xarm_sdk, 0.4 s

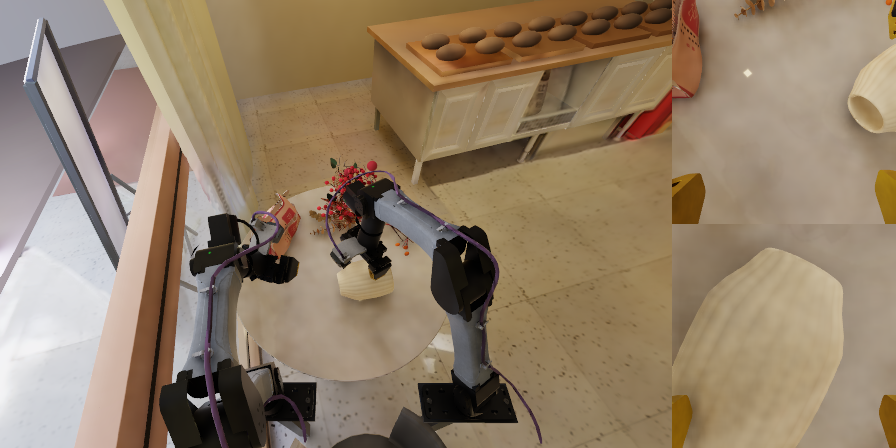R 317 6 120, -12 16 -98, 80 59 0, 93. L 278 218 185, 52 -38 -76, -39 -90 19, 81. Camera -121 50 820, 63 3 -77, 1 -100 -3
right.set_servo_cartesian([316.6, 6.2, 119.9, -179.9, -11.8, 126.4])
right.set_gripper_position(847)
left.set_servo_cartesian([277.5, 218.3, 184.5, 165.9, -38.1, -14.4])
left.set_gripper_position(738)

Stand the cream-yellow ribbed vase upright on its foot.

right.set_servo_cartesian([332.5, -12.9, 156.7, -185.4, -13.2, 119.1])
left.set_servo_cartesian([288.8, 185.6, 151.5, 160.8, -52.0, -24.4])
left.set_gripper_position(539)
